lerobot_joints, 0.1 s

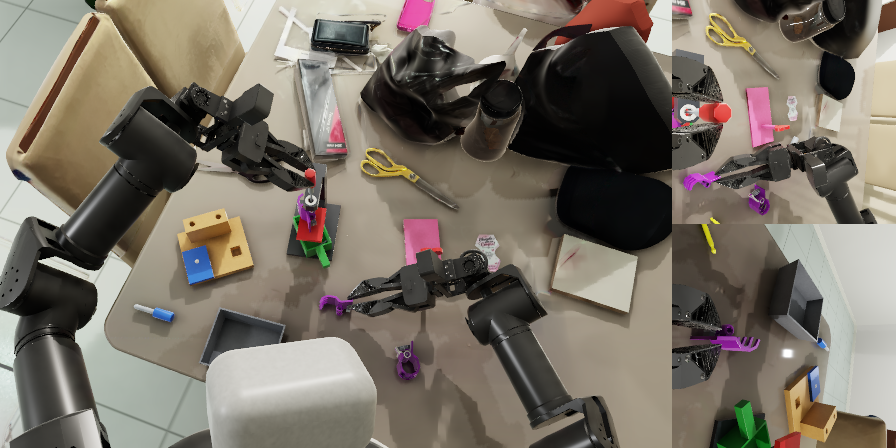R joints -22 -40 34 -88 -18 -1 75, 382 -75 43, -14 88 -45, 99 16 0, 14. L joints -70 33 -50 -86 21 42 -77, 537 22 268, -5 -76 -65, -100 7 0, 19. Camera 32 -48 1164, 42 2 -91, 7 -100 1
{"right_j1.pos": -21.7, "right_j2.pos": -40.4, "right_j3.pos": 33.6, "right_j4.pos": -88.1, "right_j5.pos": -17.8, "right_j6.pos": -0.7, "right_j7.pos": 74.5, "right_grip.pos": 15, "left_j1.pos": -70.4, "left_j2.pos": 32.9, "left_j3.pos": -50.1, "left_j4.pos": -85.7, "left_j5.pos": 21.5, "left_j6.pos": 41.9, "left_j7.pos": -77.5, "left_grip.pos": 20}

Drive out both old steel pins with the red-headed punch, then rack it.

{"right_j1.pos": -21.7, "right_j2.pos": -41.4, "right_j3.pos": 32.8, "right_j4.pos": -88.0, "right_j5.pos": -18.7, "right_j6.pos": -1.1, "right_j7.pos": 75.5, "right_grip.pos": 15, "left_j1.pos": -70.4, "left_j2.pos": 32.9, "left_j3.pos": -50.1, "left_j4.pos": -85.7, "left_j5.pos": 21.5, "left_j6.pos": 41.9, "left_j7.pos": -77.5, "left_grip.pos": 0}
